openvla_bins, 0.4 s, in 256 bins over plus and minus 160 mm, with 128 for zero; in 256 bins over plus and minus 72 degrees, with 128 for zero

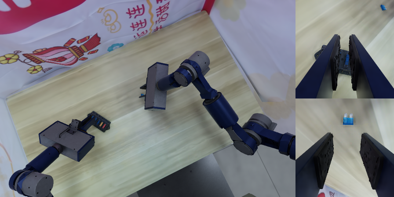R -18 -24 806, -36 11 93, -8 99 -15, 31. L -219 82 765, 36 -43 83, 92 32 -23, 9. Camera 868, 1 -16 -99

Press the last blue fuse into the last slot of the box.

125 132 148 127 129 128 92 152 150 102 109 158 79 53
